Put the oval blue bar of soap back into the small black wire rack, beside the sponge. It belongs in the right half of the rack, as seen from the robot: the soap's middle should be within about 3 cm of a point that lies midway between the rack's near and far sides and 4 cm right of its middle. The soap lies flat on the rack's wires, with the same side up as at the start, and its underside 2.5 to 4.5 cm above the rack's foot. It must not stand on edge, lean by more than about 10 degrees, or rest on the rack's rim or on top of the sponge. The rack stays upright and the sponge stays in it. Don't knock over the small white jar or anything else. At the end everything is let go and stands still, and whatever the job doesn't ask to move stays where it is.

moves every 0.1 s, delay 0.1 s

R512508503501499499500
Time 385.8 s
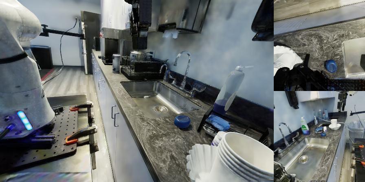C523 R503506333512599496480506598087e377419324

R524517507501497498500
R534525510502496498500
R540531511503495498500
R543533511503494499500
R545531510503494499500
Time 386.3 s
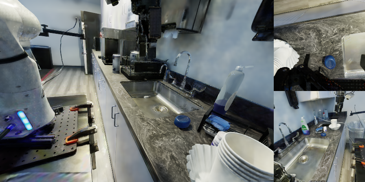C523 R510512336516599498477506597087e384416325

R546530510503495499500
R547529509503495498500
R547529509503495498500
R546530509503495498500
R546531508503494498500
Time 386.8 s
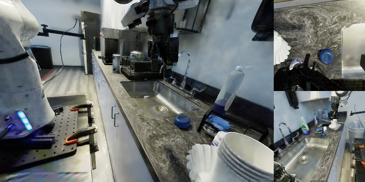C523 R524524340519598502471503596087e402413327

R546532508502494498500
R546533507502494497500
R545535507502495497500
R544535507502495497500
R543536506501495497500
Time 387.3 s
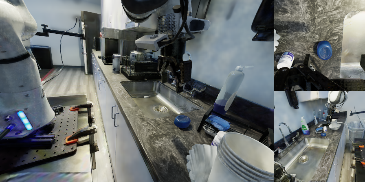C523 R537536344521597508465500594087e421414333

R543537506501494497500
R541536505501495497500
R533527504500496498500
R529524504500496498500
R525520504501497497500
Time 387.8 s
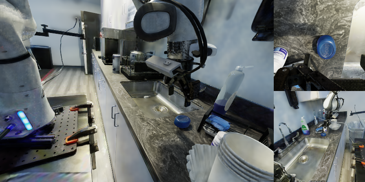C523 R547549346523597511460499592087e437419340

R523517503501497497500
R520515501501497497500
R518512500501498498500
R517510500
R516508501501498498500
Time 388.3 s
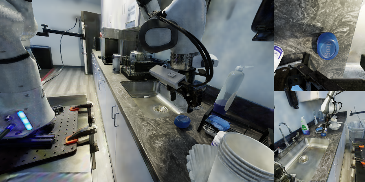C523 R552555348524596512457499590087e445422342

R515507501
R515507501
R514507500
R512505500
R511503500
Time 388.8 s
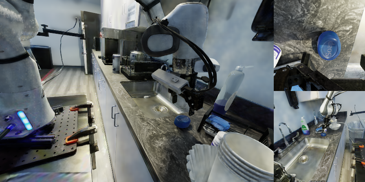C523 R554558348524596513456499590087e448424343

R509501500
R509499499
R508499499
R508499499
R506499499
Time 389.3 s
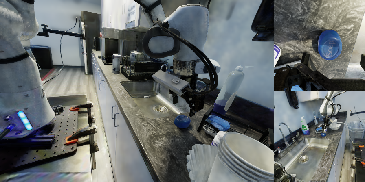C523 R555559349524596513456499590087e449425343

R504500500
R502500500
hold
hold
hold
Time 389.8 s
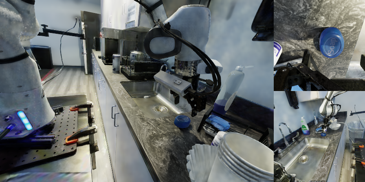C523 R557559348525596514456499590087e450426343

hold
R502511501
R503521502
R504527502
R504523501
R505520501
R506516501
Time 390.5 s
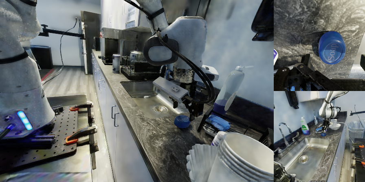C523 R557565349525596514456499590087e454428344

R505514501
R505512501
R504511501
R504510501
R503510501
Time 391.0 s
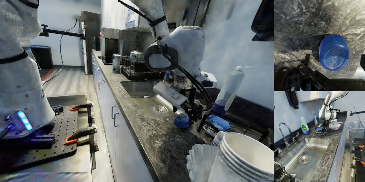C523 R558571350525596514456499590087e458432344

R503509501
R503507500
R502504500
R502501500
hold
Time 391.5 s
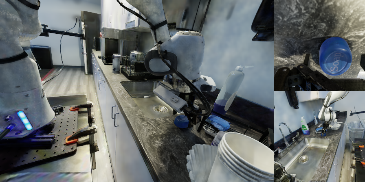C523 R559573350525596514456499590087e460433344

hold
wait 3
R500500500500500499460
R500500500500500499460
R499500500500500500460
R498501500500500500460
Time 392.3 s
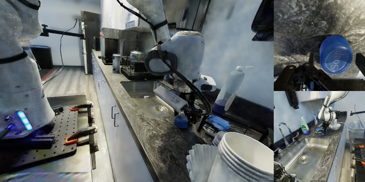C523 R559573350526596514456499590069e460433344

R498501500500500500460
R498501500500500500460
R498501500500500500460
R498501500500500500460
R498501500
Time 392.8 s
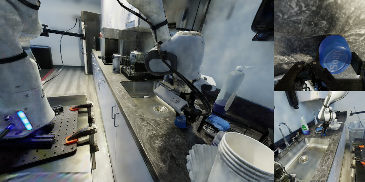C523 R559573350526596514456499590057e460433344

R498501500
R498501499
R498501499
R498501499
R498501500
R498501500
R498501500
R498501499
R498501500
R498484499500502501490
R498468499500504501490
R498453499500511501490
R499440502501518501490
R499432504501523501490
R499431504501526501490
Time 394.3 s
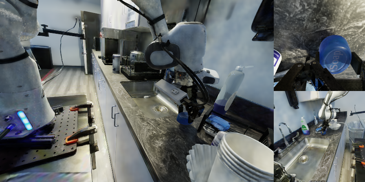C523 R560565348528596510466500594054e455430346

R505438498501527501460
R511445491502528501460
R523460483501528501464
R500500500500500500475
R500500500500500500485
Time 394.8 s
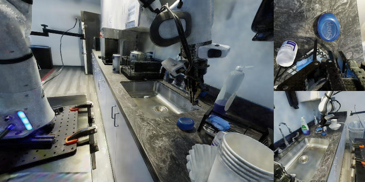C523 R564547347530595503495498600010e446424347

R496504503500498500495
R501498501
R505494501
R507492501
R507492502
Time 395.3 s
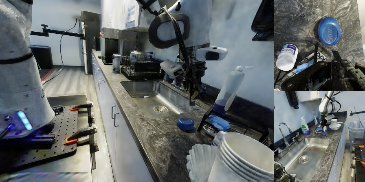C523 R562550347529596503494499600000e446424347

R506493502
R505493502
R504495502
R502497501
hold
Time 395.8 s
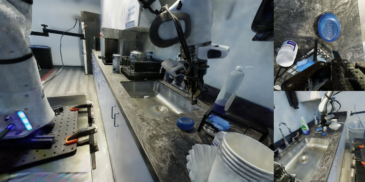C523 R563548347530595503494499600000e446424347

hold
R498500500
R498500500
R497505500500499501540
R497510500500497501540
R496516500500495501540
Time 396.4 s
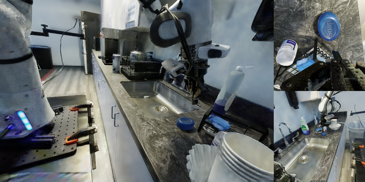C523 R564548347531595503494498600007e446424347

R496523499499493502540
R496529497499492501540
R497533496498491501540
R498536495498490500540
R499538495498490500538
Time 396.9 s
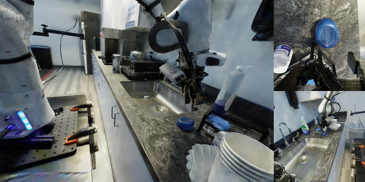C523 R561554348528596507486497599054e449426347

R501538495498489499528
R502536495498490499519
R504529496498492499509
R505525496498495499500
R507521497498497499500
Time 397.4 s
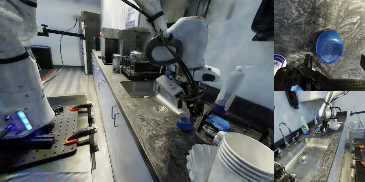C523 R560565348526596510475497597087e455429345

R507520497498498498500
R507518497498498498500
R506517497
R506517496
R506517496
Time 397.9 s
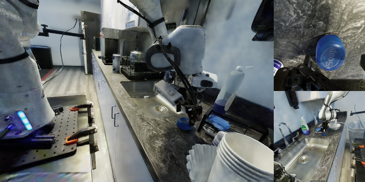C523 R560570348526596510474497596087e458432345

R506517496
R506514496
R506511496
R506508496
R506507497
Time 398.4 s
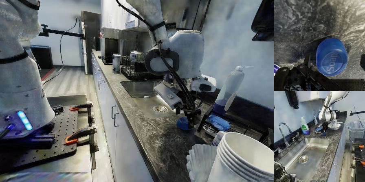C523 R560573348526596509473498596087e460433345

R505506497
R503505498
R502503499
hold
hold
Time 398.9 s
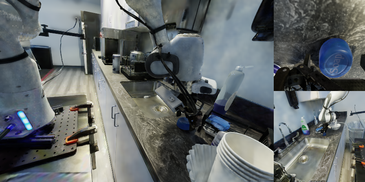C523 R561575347527596508473499596087e462435345

R499498500
R499498500
R499498500
R499498500
R499498500
R498499500
R498499500
R498499500
R498499500501500500460
R498499500501500500460
R499498500500500500460
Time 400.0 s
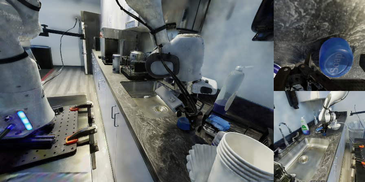C523 R561575347527596509473499596080e462435345

R499498500500500500460
R499498501500500500460
R498499501500500500460
R498499501500500500460
R498499501500500500460
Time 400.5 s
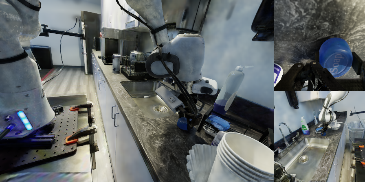C523 R562575347527596509473499596057e462435345

R498499501
hold
hold
hold
hold
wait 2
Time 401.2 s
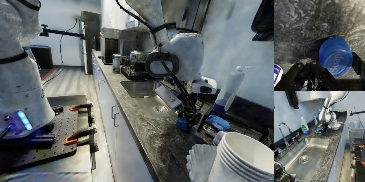C523 R561574347527596509473499596057e461434345

hold
R500487500
R500473500
R499455501500505501490
R496442501500509502490
R494437501500517502490
R493437500500522502490
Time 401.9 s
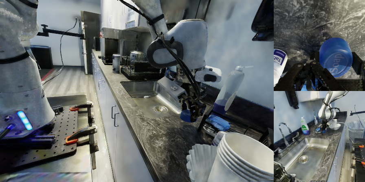C523 R563562348529595507477499597057e455430346

R501445494500526502490
R511453487500527503490
R524470479500527503490
R536484473499527503490
R536495475498521502490
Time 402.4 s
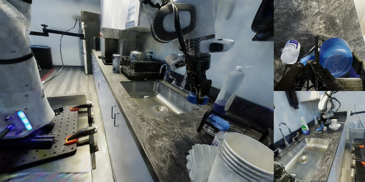C523 R565543346530595501508496600057e445423347

R542505474496520502490
R547511474496521503490
R543511477496519503490
R547511476496520503490
R550511474497521502490
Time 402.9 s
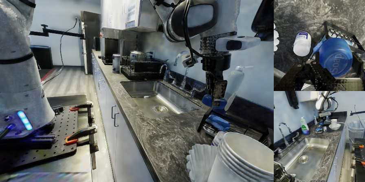C523 R576542338528596494532496595057e452429351

R545510477497519502490
R547510476497519502490
R545511477497519502490
R544510479498518502490
R535509484498513502490
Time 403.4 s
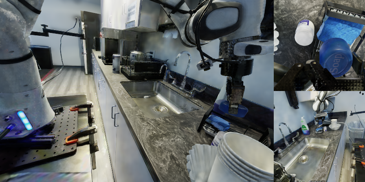C523 R589543331525596487553497585057e462438354

R532509486498512502490
R528508488498511502490
R526507489498510502490
R523507490497509502490
R521507490497508502490
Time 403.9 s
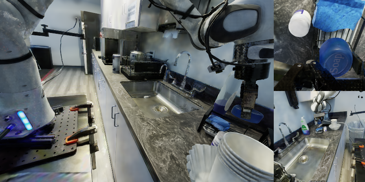C523 R597544327523596484564497577057e469445354

R519508491498507502490
R518508492498506501490
R517507491498506501490
R515507492498506502490
R512507494498505502490
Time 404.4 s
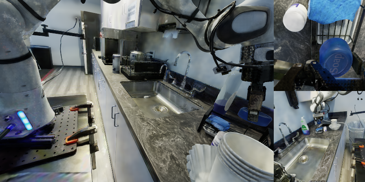C523 R601545325522596482569497572057e472450354

R510506496498503502490
R508506497498502502490
R507506497499502502490
R506506497499502502490
R505506496499502502490
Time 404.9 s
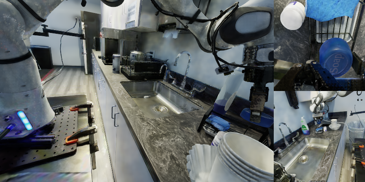C523 R603545325521596481571498571057e474452354

R506505497
R507502499
R506499501
R503497501
R501497501
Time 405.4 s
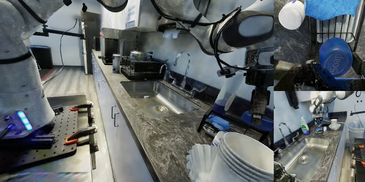C523 R604547324520596480572500570057e476455354

R499497500
R498499499
R498500500
R498500500
R498500501
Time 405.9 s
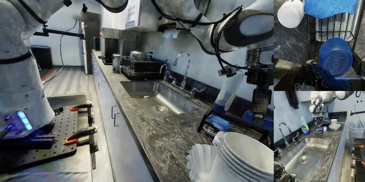C523 R605547323520596480572500570057e476456354

R498500501
R498500501
R498500501
R498500501
R496515502
R494527502
R495528503
R499531502
R502529502
R504527501
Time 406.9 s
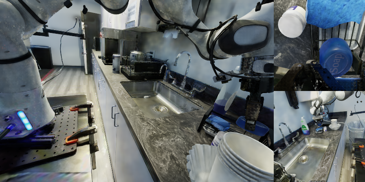C523 R602554324518596480572501569057e477457354

R505523500
R506516500
R506513500
R506512500
R506512500
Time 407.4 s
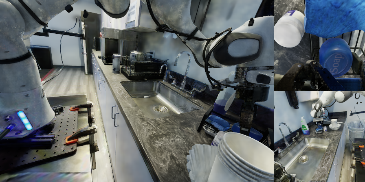C523 R601561324517596480572501569057e478460355

R506513500
R506514500
R506514500
R506511500
R506507500
